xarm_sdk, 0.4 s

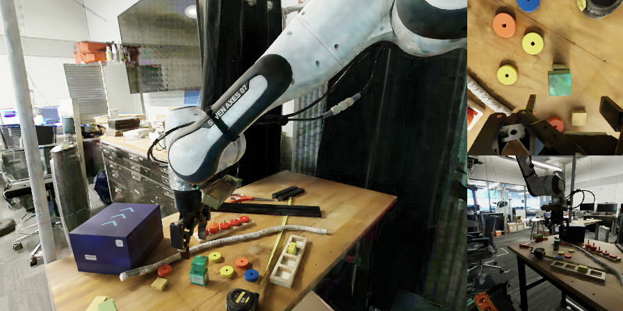R 565 175 100, -1 0 -100, -44 90 0, 74. Camera 93 461 471, 71 -65 -25, -68 -73 -5
arm.set_servo_cartesian([564.9, 174.6, 99.9, -180.0, -0.4, -154.1])
arm.set_gripper_position(785)

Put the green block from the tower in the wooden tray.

arm.set_servo_cartesian([563.1, 174.5, 99.6, -179.9, -0.4, -154.0])
arm.set_gripper_position(780)
